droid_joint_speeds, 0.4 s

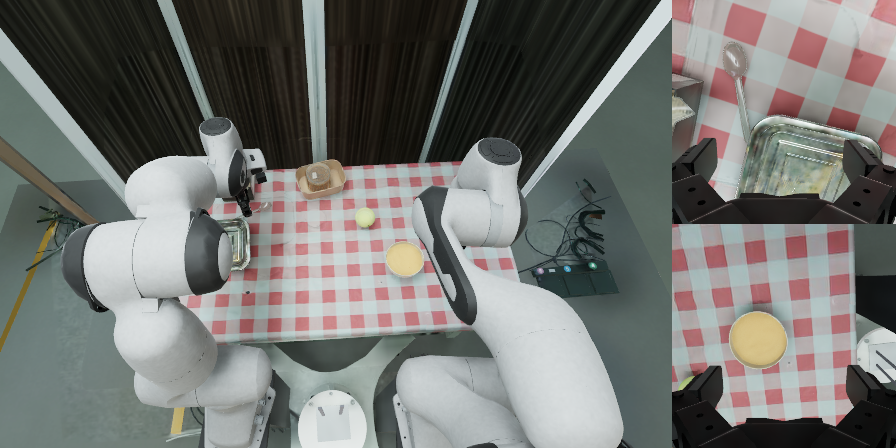R joints 0 -41 -1 -153 1 113 45, 335 -251 323, 2 2 -100, -100 1 -2, 85. L joints 5 6 0 -135 0 140 27, 509 289 157, 0 0 -100, -92 -38 0, 85. Camera -95 -7 1160, 47 2 -88, 4 -100 0

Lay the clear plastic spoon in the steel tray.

[0.00, 0.00, 0.00, 0.00, 0.00, 0.00, 0.00, 0.00, -0.01, 0.22, 0.02, 0.18, 0.01, 0.06, -0.12, 0.00]
